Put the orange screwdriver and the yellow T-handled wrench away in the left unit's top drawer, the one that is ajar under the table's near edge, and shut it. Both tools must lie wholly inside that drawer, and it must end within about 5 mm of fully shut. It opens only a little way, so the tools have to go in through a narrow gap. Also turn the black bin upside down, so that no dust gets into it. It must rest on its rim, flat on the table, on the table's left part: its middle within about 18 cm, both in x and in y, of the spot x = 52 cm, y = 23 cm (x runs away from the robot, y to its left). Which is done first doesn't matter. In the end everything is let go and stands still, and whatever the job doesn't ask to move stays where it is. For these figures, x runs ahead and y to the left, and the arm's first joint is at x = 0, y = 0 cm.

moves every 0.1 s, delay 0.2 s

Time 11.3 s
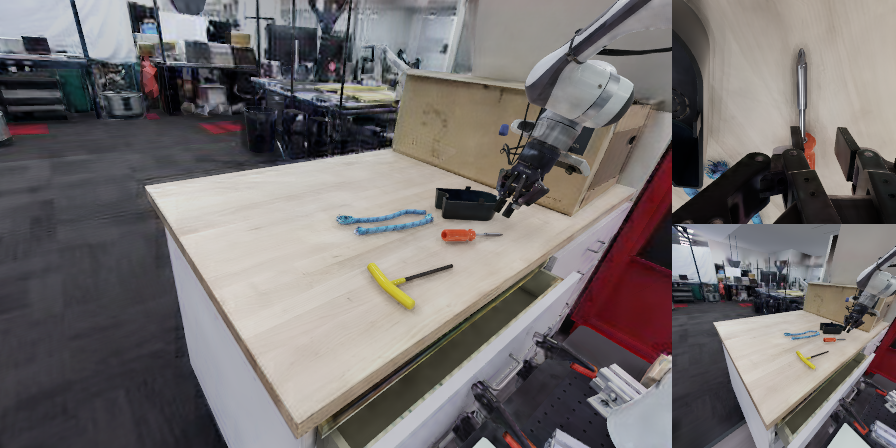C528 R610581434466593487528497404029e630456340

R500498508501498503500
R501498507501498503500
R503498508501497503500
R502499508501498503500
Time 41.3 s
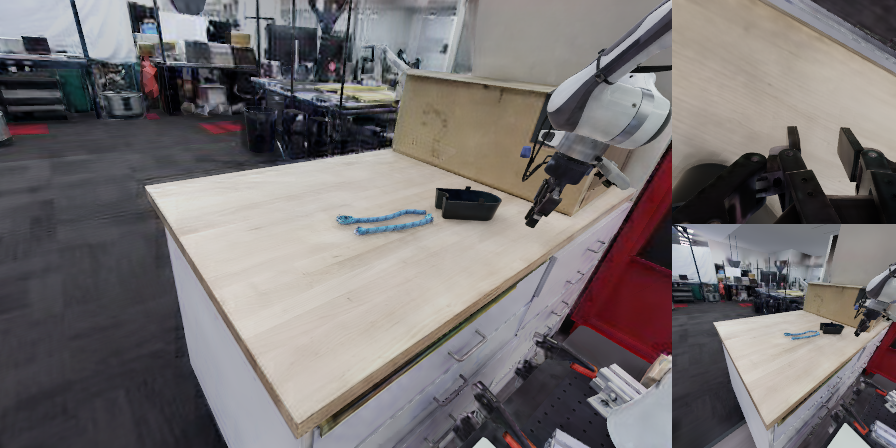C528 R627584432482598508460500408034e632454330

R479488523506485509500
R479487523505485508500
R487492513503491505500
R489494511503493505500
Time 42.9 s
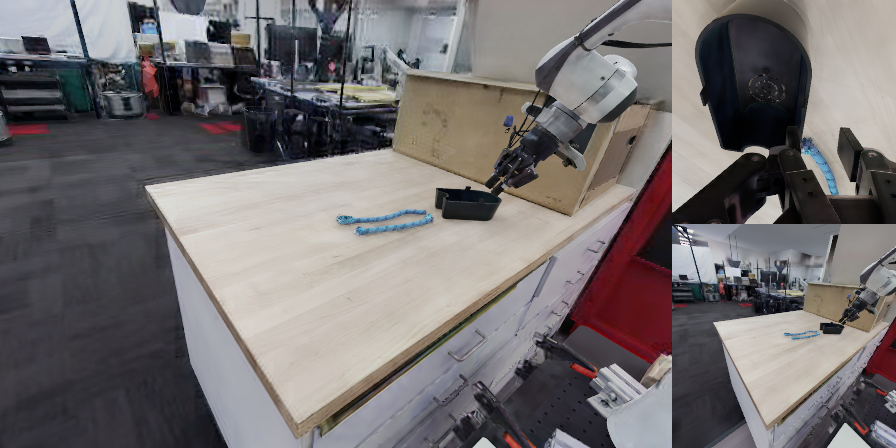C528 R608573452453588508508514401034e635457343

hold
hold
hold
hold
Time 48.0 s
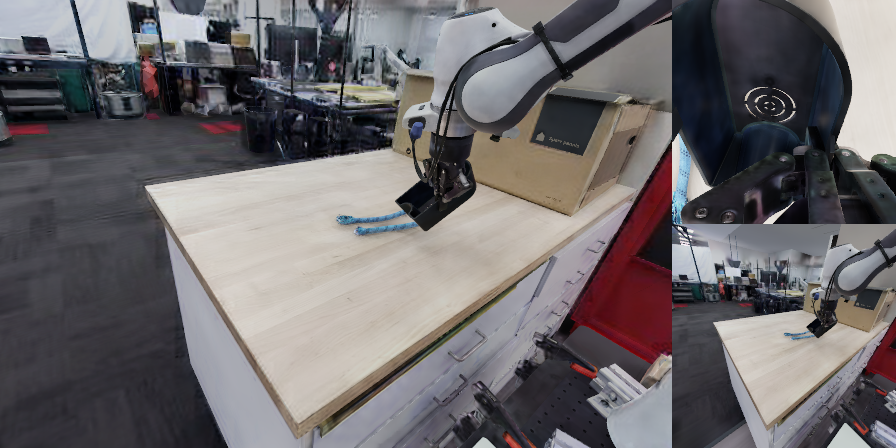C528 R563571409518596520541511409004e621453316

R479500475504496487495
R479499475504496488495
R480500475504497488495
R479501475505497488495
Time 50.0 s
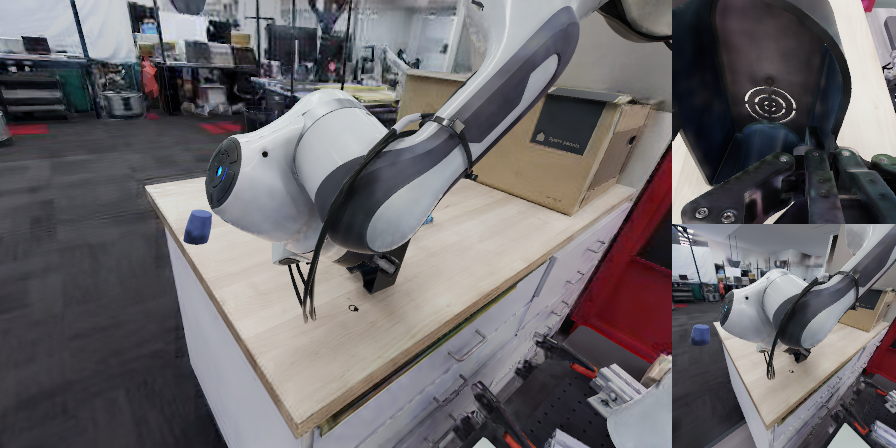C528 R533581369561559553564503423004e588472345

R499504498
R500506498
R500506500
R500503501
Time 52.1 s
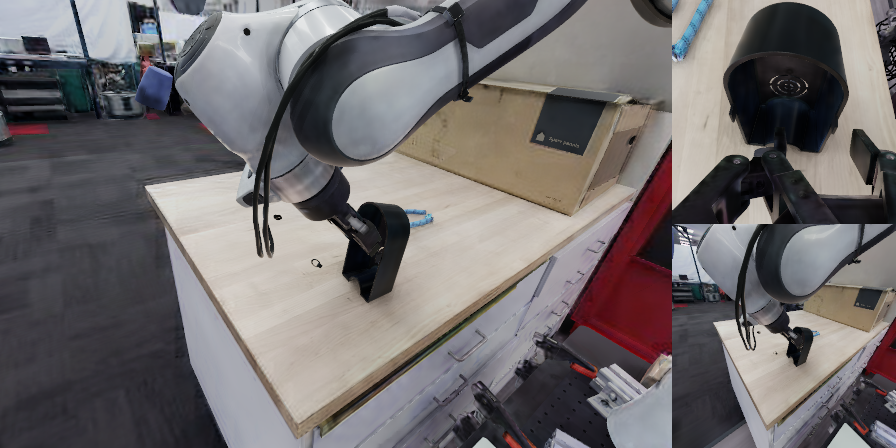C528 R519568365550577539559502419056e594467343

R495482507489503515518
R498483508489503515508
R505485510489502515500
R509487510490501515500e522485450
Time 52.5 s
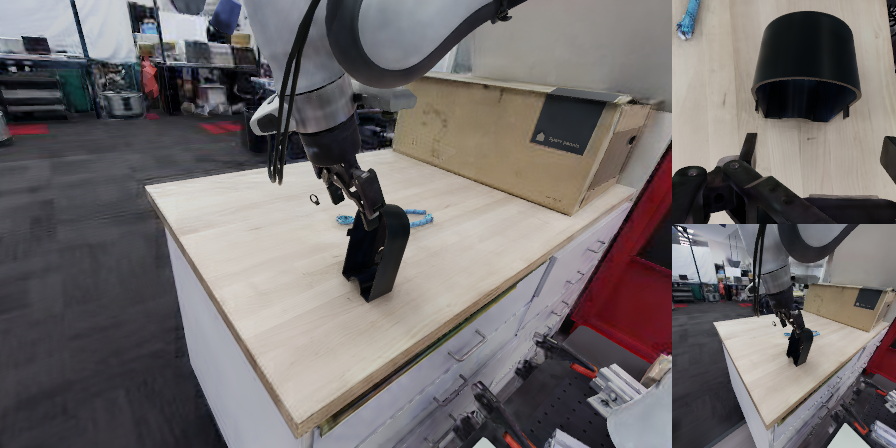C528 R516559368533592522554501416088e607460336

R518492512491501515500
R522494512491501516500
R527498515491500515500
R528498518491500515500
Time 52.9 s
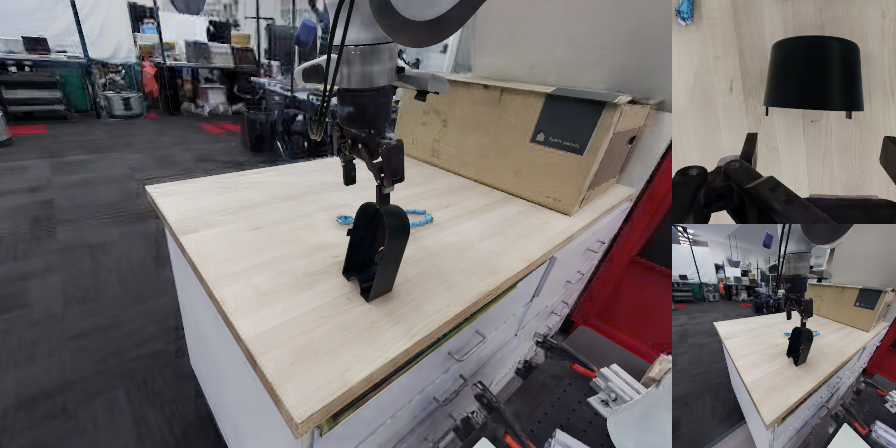C528 R522554374510599506552500415088e616454317

R529497516492500515500
R529496516492500516500
R527498514492500516500
R524500514492500516500
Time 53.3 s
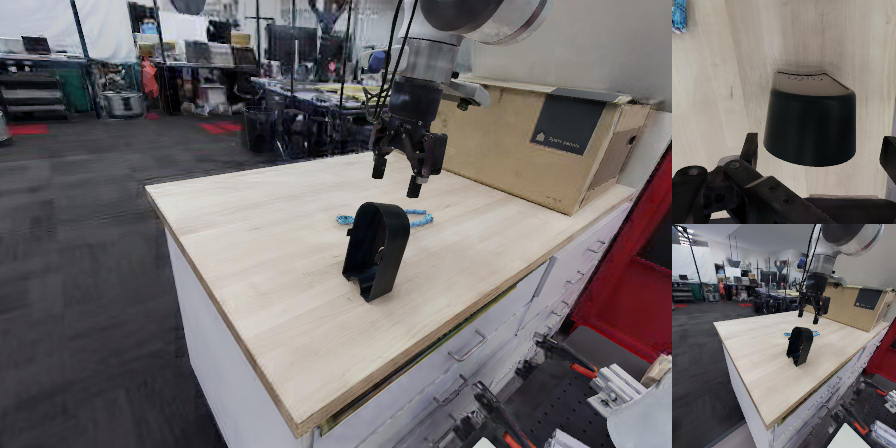C528 R532553381491599494552499415088e621454306

R518507511491500516500
R513511507491500516500
R505519503491500516500
R500523502491500517500
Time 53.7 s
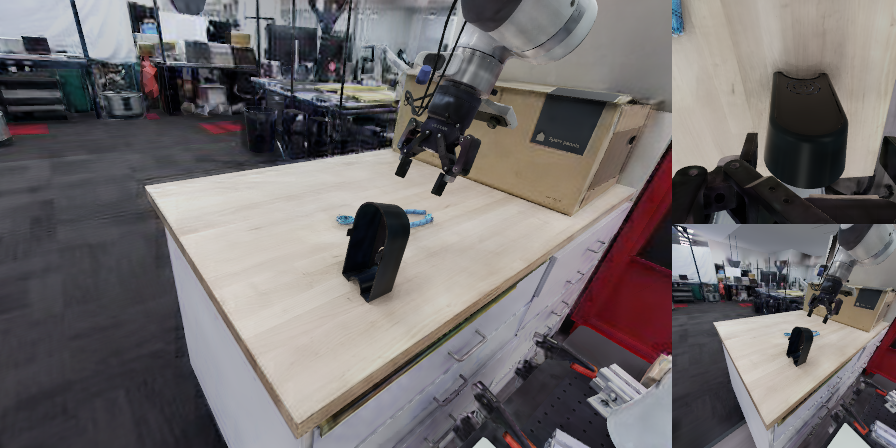C528 R542555386467592479552499415088e625453307

R496526500492500516500
R496523500494501513500
R495517500495501510500
R497508500498501506500
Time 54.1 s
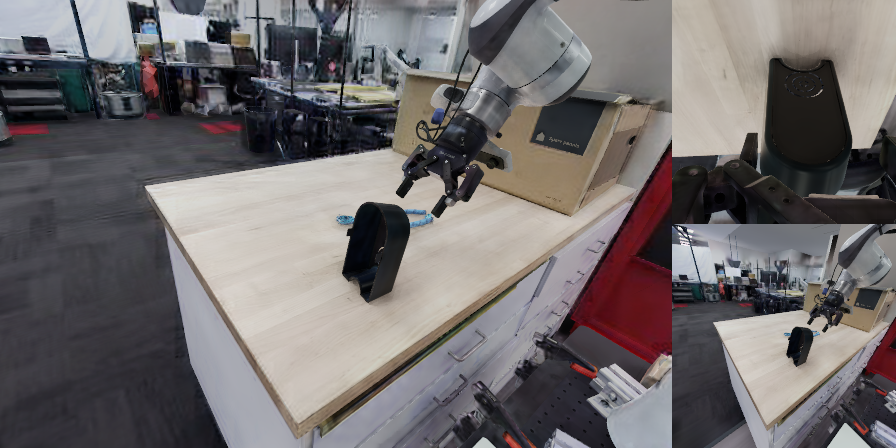C528 R542565386449579467553499415088e625453315

R499507501498500506500
R498507500498500506500
R499510500497501506500
R499509502498501504500
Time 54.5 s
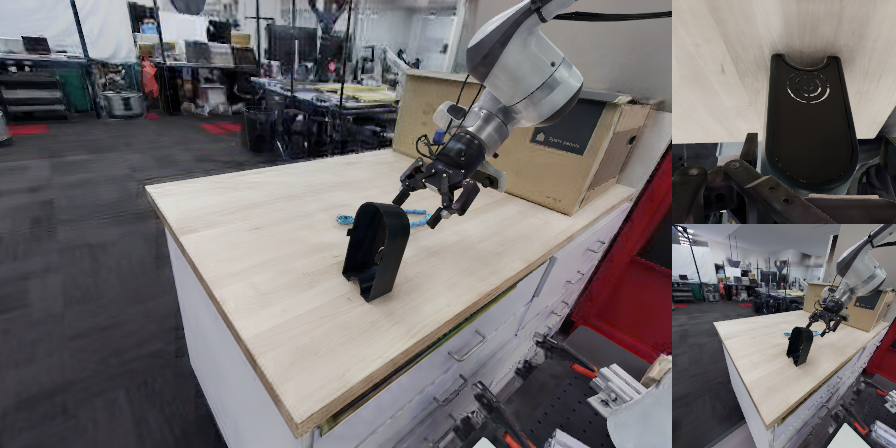C528 R541568385443574464553500415088e625453321

R499506502498501504500
R499506501498501504500
R500507502498500505500
R500505502499500504500
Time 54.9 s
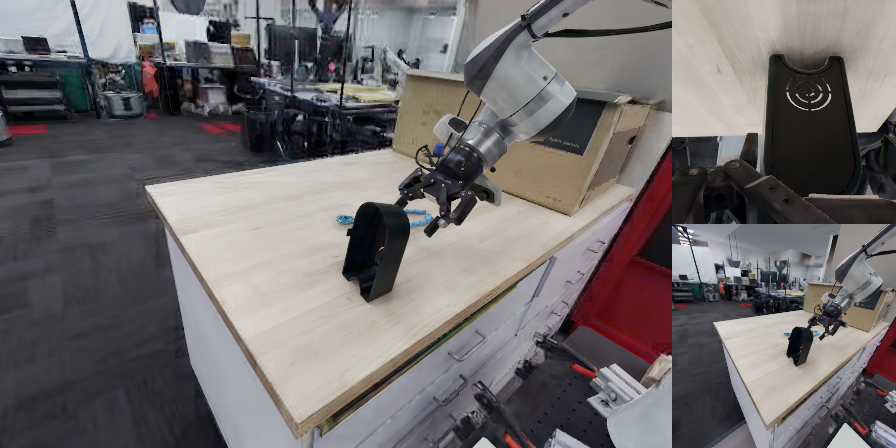C528 R540572385438568461552499415088e624453326

R499501502
hold
hold
hold
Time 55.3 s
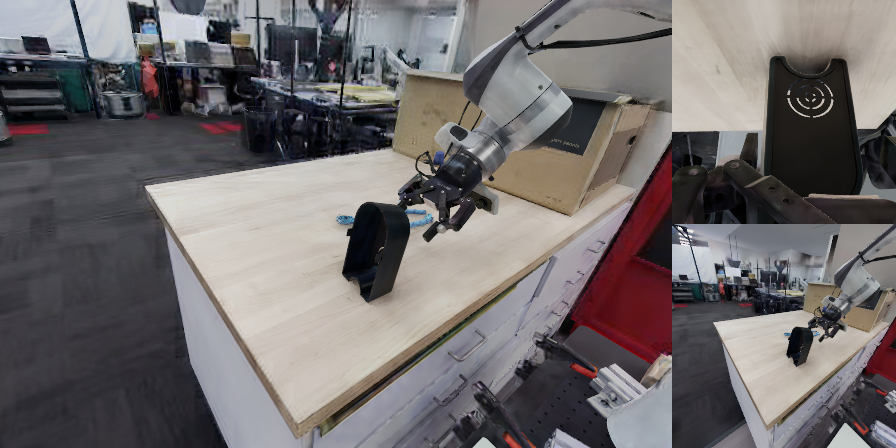C528 R540574385436565460553500415088e623454329

hold
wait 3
R493508494
R485515489500501500500
R480520486
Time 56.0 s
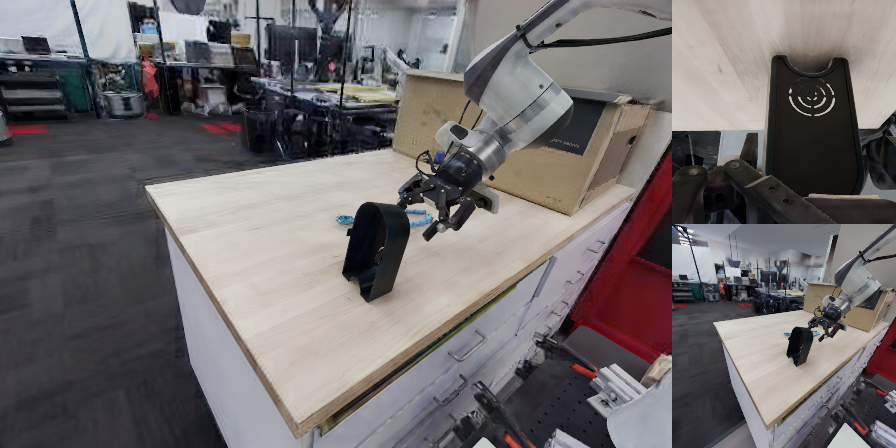C528 R539574385435565461552500415088e623454330

R482517489500501500500
R491509495
R493507497
R492507497
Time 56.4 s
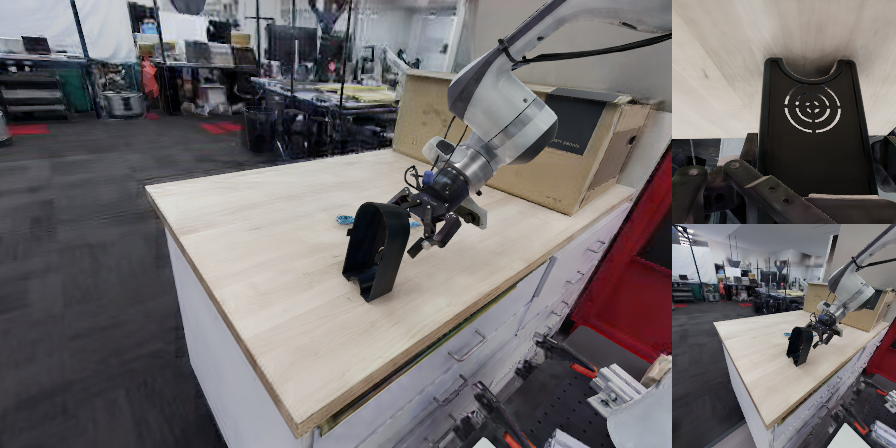C528 R533580380435566461551500414088e621455332

R489510495
R490509496
R494505498
R498502500500500500460
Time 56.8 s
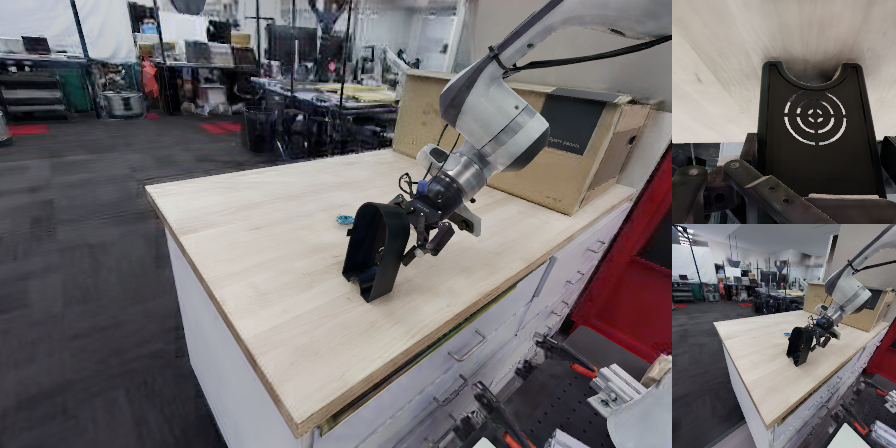C528 R530583378435566461551500414088e619455334

R499500501500500500460
R499501501500500500460
R499501501500500500460
R499493501500500500460
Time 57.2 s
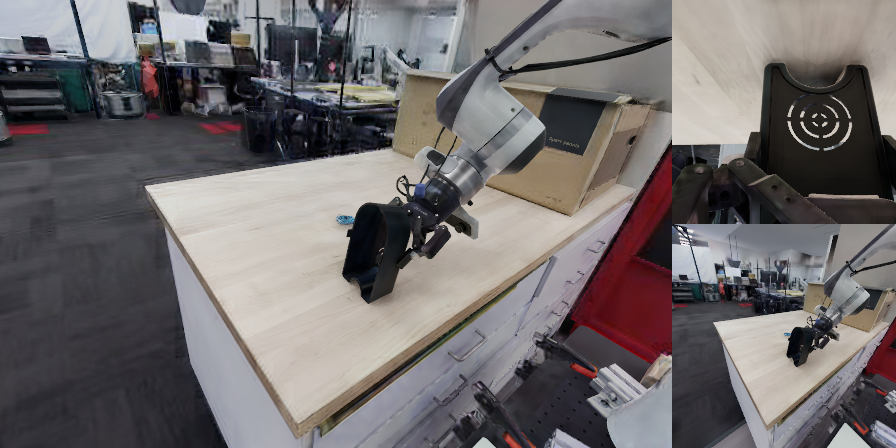C528 R529584378435566461551500414084e619456335

R499486500
R500487499
R501494499
R501501499
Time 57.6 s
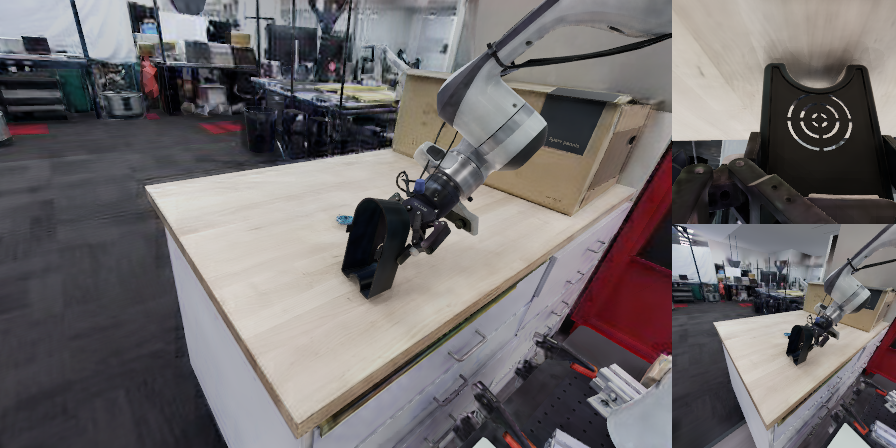C528 R529580378435566462551500414084e619455333

hold
hold
hold
hold
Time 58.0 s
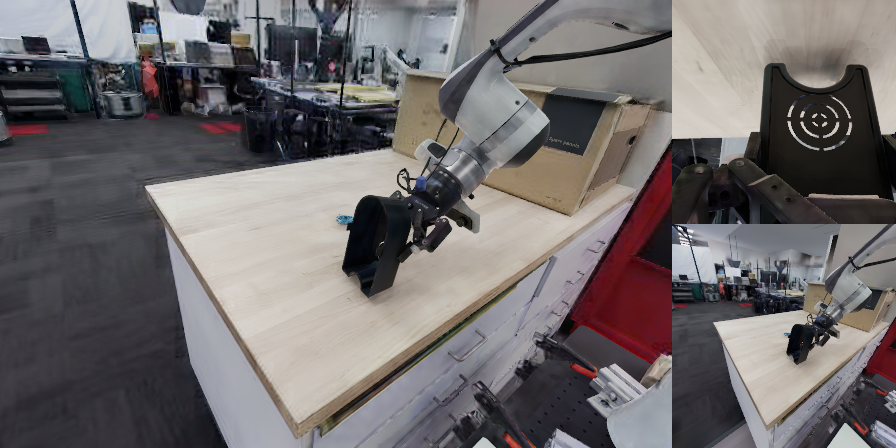C528 R529580378435566461551500414084e620455330

hold
R502495500504500493490
R503492501508500486490
R501489500511500482490
R501492498510500482490
R503497502509501482490
R502497502509501483490
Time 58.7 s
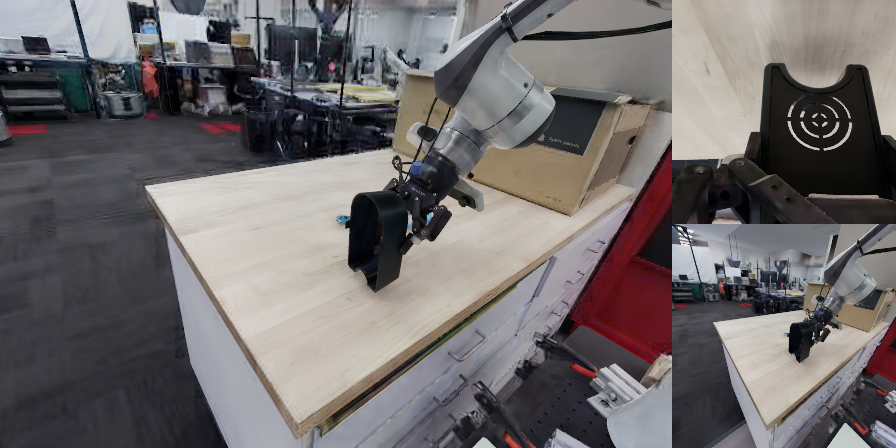C528 R530577378452583472551500414084e621453322

R501497501510500483490
R501498500510500483490
R501499502510500483490
R500499503509501483490
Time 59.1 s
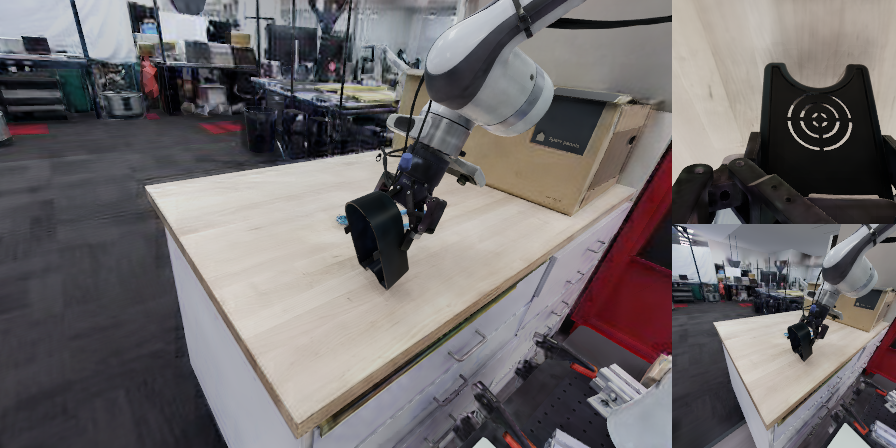C528 R531576378471594483551500414084e621453317

R500501502509501483490
R498501502509500483490
R499502501510500483490
R498502502510500483490
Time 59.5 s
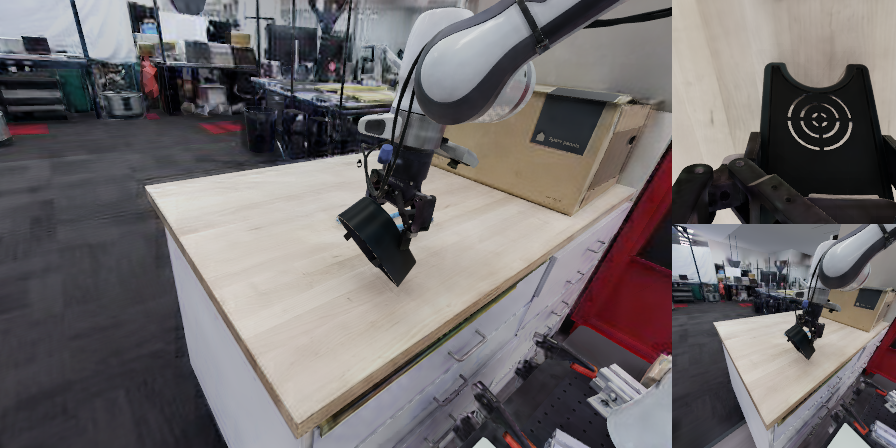C528 R532576378496600497551500414084e619454318

R498504501510500484490
R497505501509500484490
R496506500509500483490
R495505500509500483490
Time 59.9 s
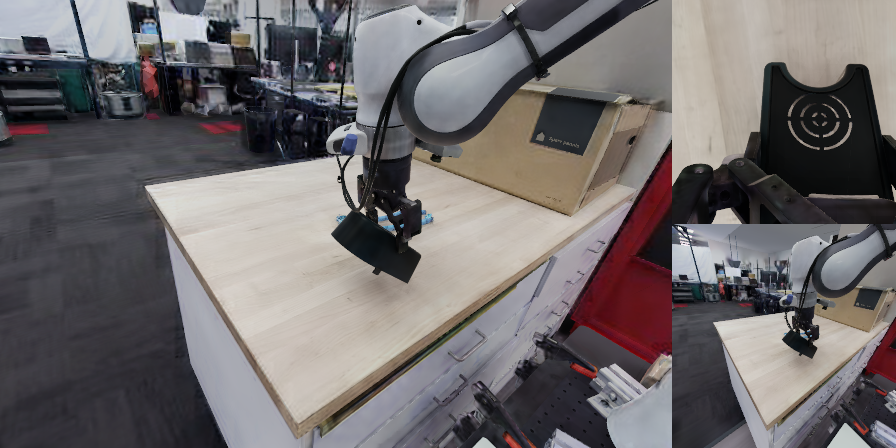C528 R532577379523596514551500414084e613456328

R495507500510500483490
R496508500510500483490
R495511499510500483490
R495512499508501485490
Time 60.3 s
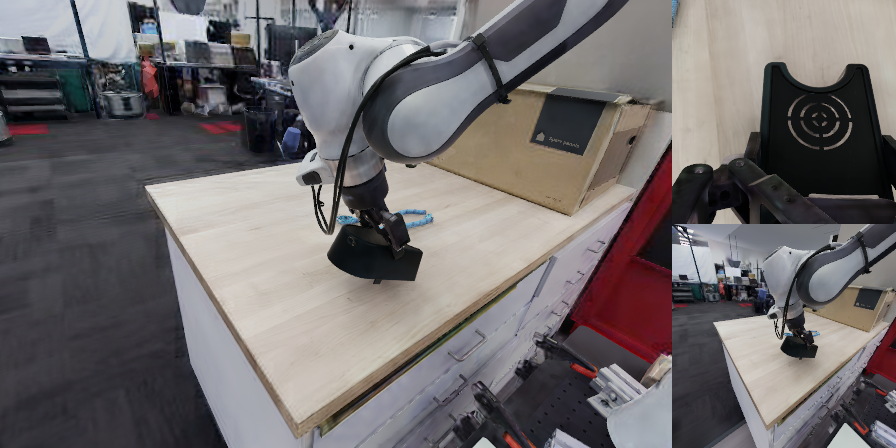C528 R532580379546584528551500414084e603463341

R496509500505500491490
R497507500503500494490
R499505500503500494490
R498509498503500493490
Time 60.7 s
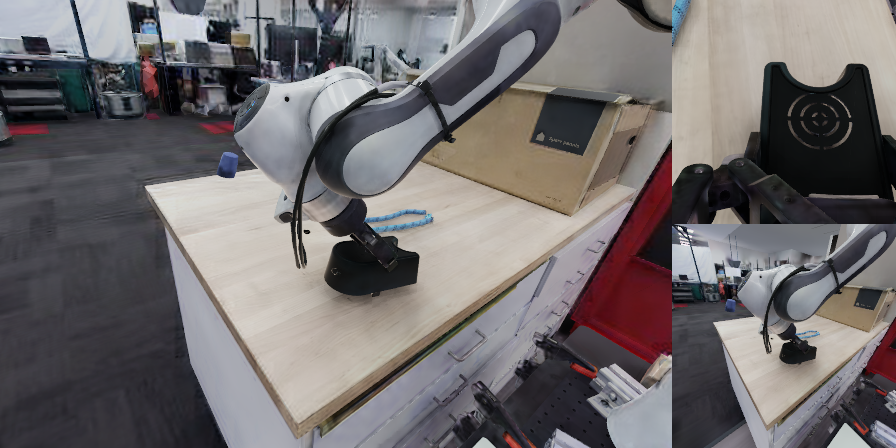C528 R530584378558574534550500414084e592471348

R496510498503499494490e482513499
R498507500502499497490e489507497
R498506499
R499506499
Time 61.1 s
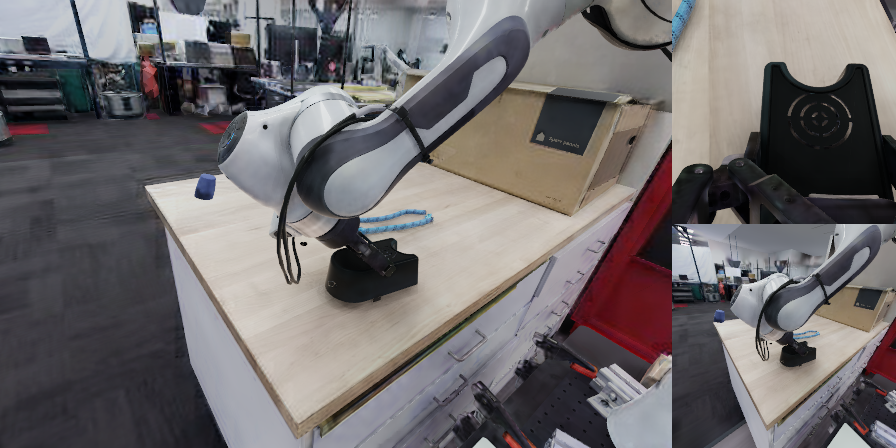C528 R530586378564567537551500414084e587475349

R500505500
R500503499
R499501498
R499501498
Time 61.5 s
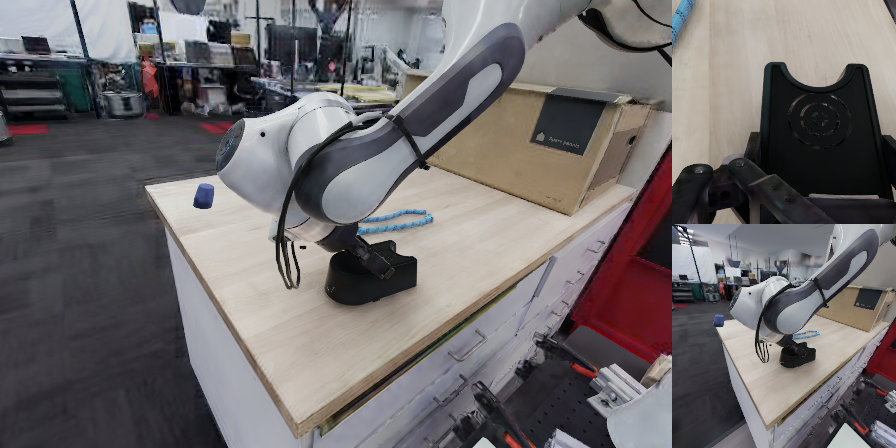C528 R530588378564567538551500414084e586476348

R499501498
hold
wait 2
R500501500500500499514
R500501500500500499505
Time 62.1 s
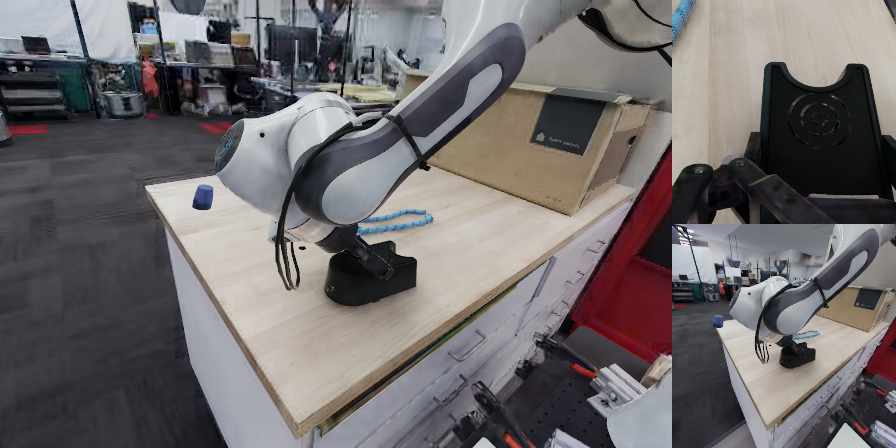C528 R530588378564567538551500414084e586476348

R500500500500500500505
hold
R494489497
R488480492
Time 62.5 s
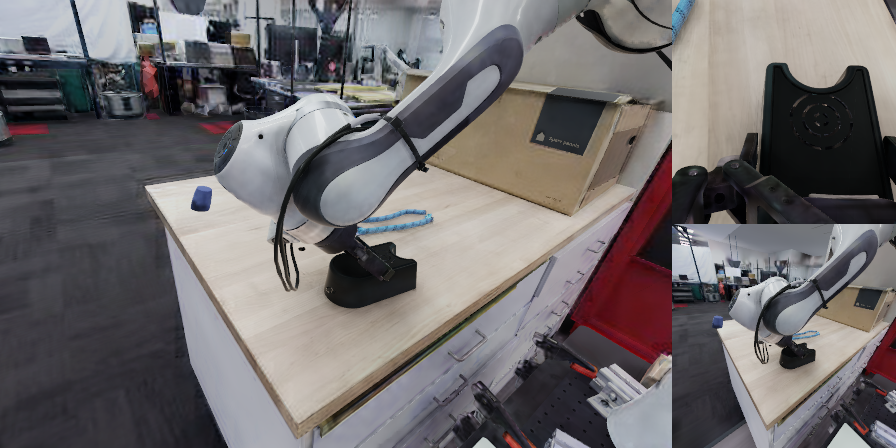C528 R530588378564567538551500414088e585476348

R485467490
R487463491
R491459494
R492455494
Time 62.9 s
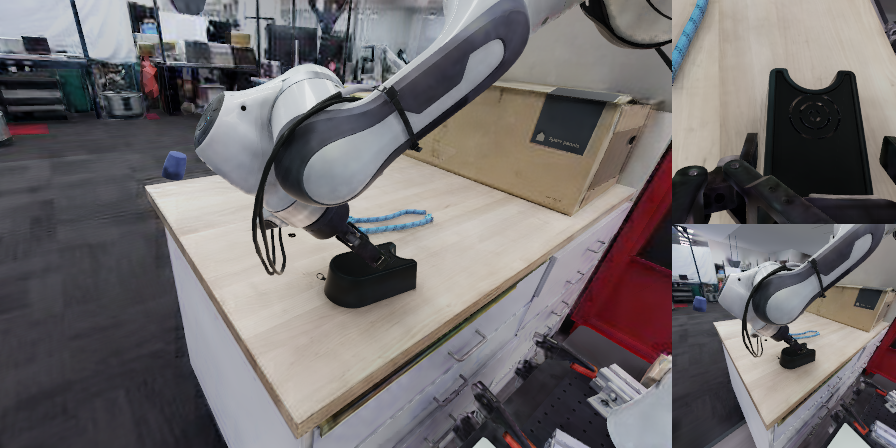C528 R524576375563567539551501414088e586474345

R491452493
R491452493
R495474496
R499494499
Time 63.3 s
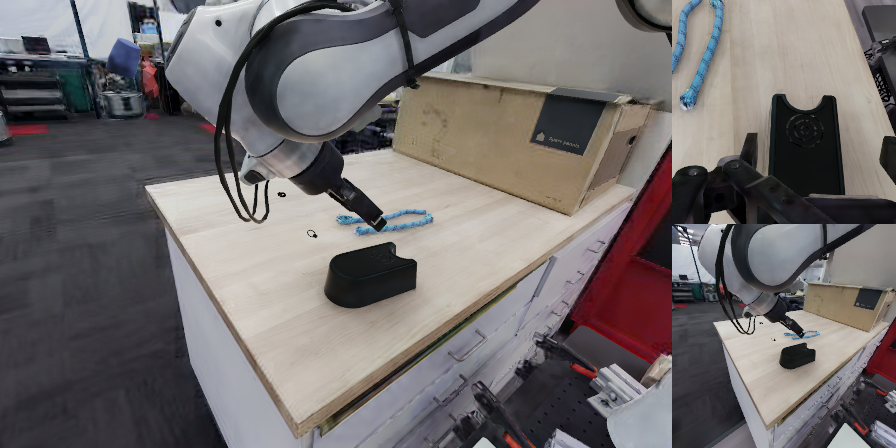C528 R521559373563567538551501414088e587471341

R501506500
R500503501
R500498501
hold
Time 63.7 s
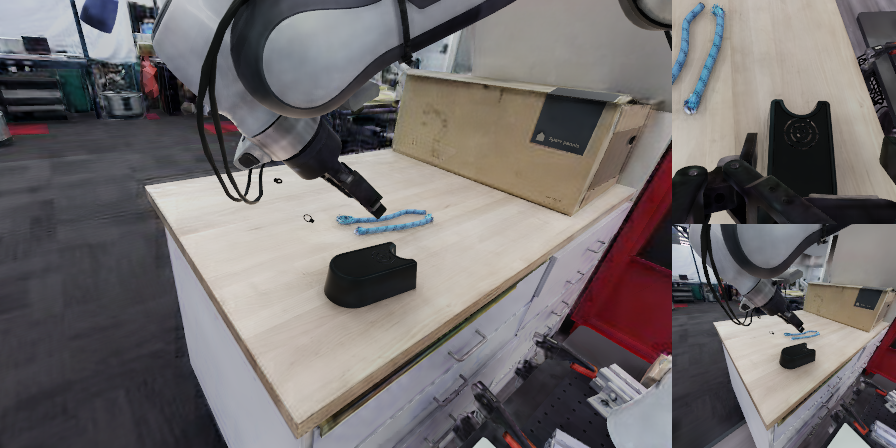C528 R520555372564567538551500414088e587471340

hold
hold
hold
hold
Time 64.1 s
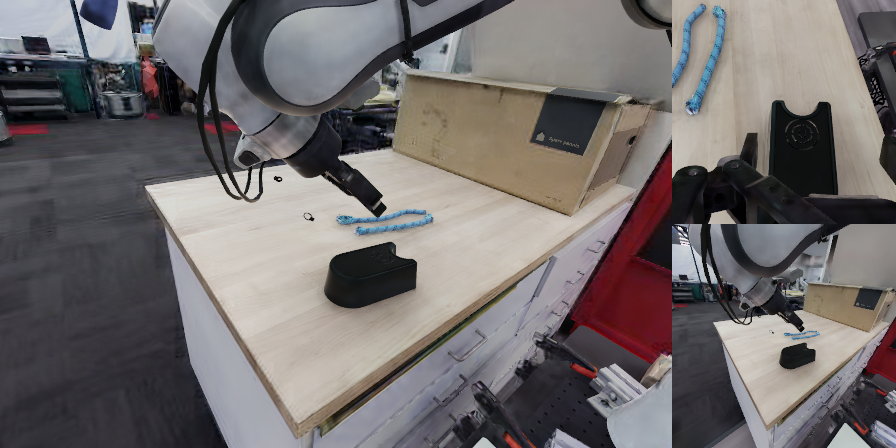C528 R520555373564567538551500414088e588470340

hold
hold
hold
hold
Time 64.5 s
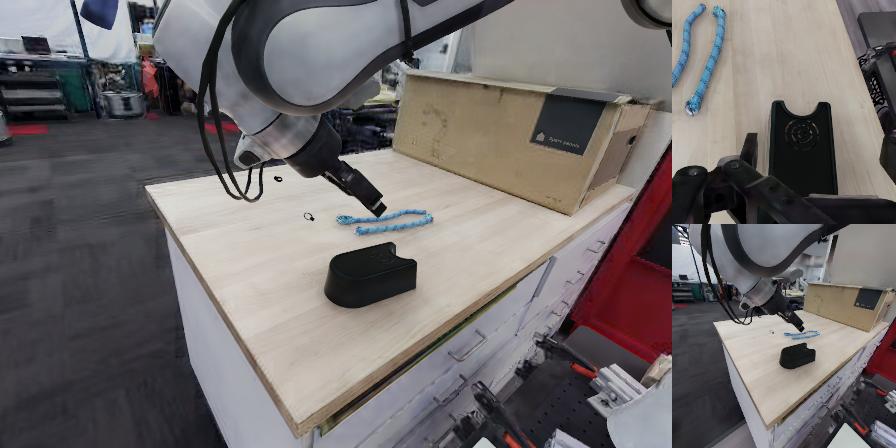C528 R520555373564567538551500414088e588470340

hold
hold
hold
hold
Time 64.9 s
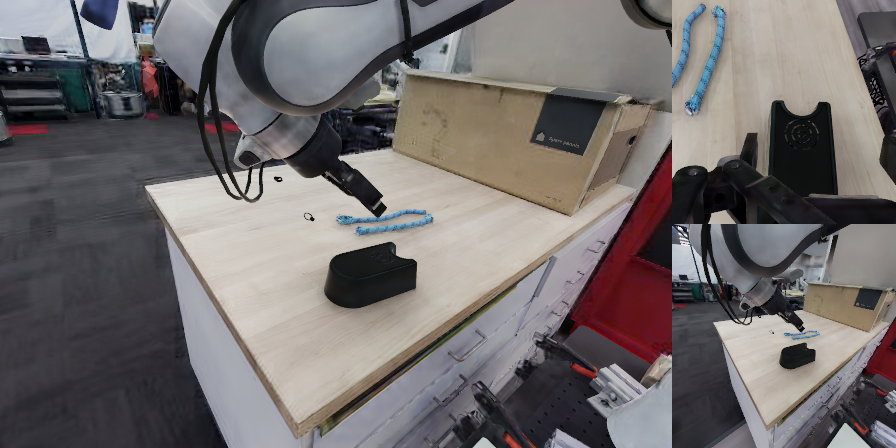C528 R520555372564567538551500414088e588470340

hold
hold
hold
hold
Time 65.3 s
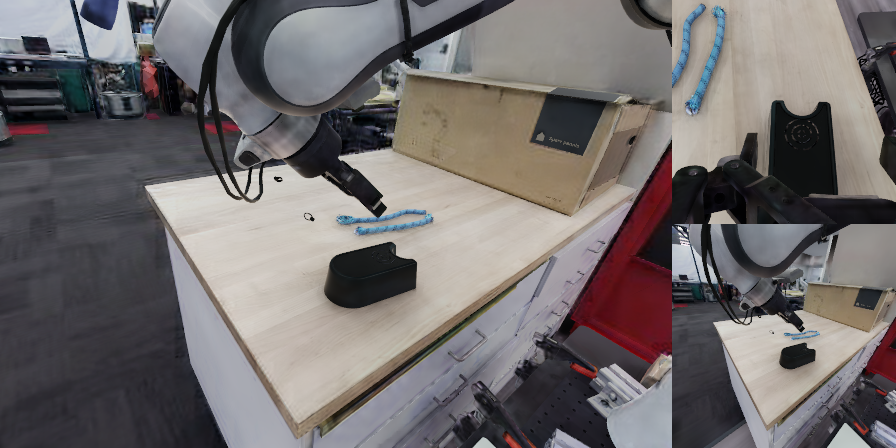C528 R520555372564567538551500414088e588470340

done
